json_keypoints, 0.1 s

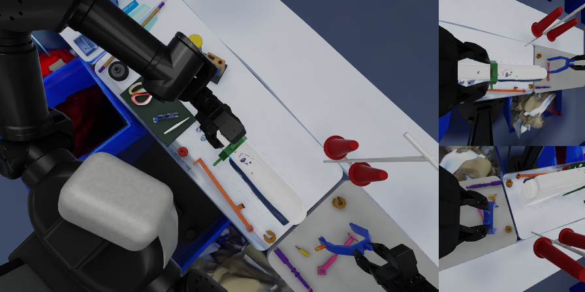R 399 -593 231, 9 24 -97, 94 -35 0, 40. L 340 -42 283, -1 -48 -88, -100 3 0, 52. Camera 263 -78 1104, 5 5 -100, 71 -70 0
{"right": {"points": [388.2, -622.5, 347.2, 370.9, -582.8, 231.4, 427.2, -603.5, 231.3]}, "left": {"points": [341.5, 15.7, 388.4, 304.1, -40.9, 283.2, 375.6, -43.3, 283.4]}}

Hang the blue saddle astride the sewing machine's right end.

{"right": {"points": [388.1, -622.4, 347.4, 389.8, -589.7, 231.5, 408.5, -596.6, 231.6]}, "left": {"points": [341.2, 15.8, 388.3, 303.7, -40.8, 283.1, 375.4, -43.2, 283.2]}}
